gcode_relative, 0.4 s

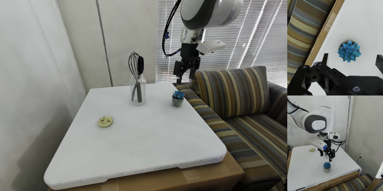R 649 -79 145, -1 0 -100, 10 99 -1, 88. Camera 390 405 373, 66 -56 -50, -66 -75 -3

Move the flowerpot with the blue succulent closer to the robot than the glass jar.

G91 G1 X5.6 Y0.4 Z-11.0
